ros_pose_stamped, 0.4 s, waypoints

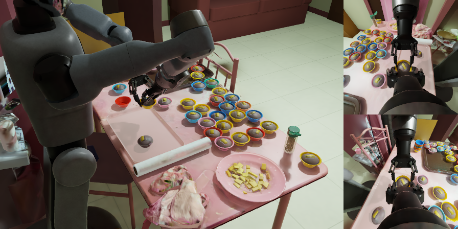R 378 128 106, -13 58 -80, 97 23 1, 56. L 378 128 97, 14 -56 -82, -97 -23 0, 73. Camera -92 -980 869, 38 73 -57, 89 -46 1
right_pose: {position: {x: 0.3778, y: 0.1276, z: 0.1056}, orientation: {x: -0.587, y: -0.745, z: -0.198, w: 0.246}}
right_gripper: {position: 0.0556}
left_pose: {position: {x: 0.3776, y: 0.1282, z: 0.0974}, orientation: {x: 0.747, y: -0.591, z: 0.239, w: 0.187}}
left_gripper: {position: 0.0732}

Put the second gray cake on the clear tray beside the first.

right_pose: {position: {x: 0.3777, y: 0.1278, z: 0.1055}, orientation: {x: -0.588, y: -0.744, z: -0.198, w: 0.248}}
right_gripper: {position: 0.0504}
left_pose: {position: {x: 0.3776, y: 0.1282, z: 0.0974}, orientation: {x: 0.747, y: -0.592, z: 0.239, w: 0.187}}
left_gripper: {position: 0.0710}
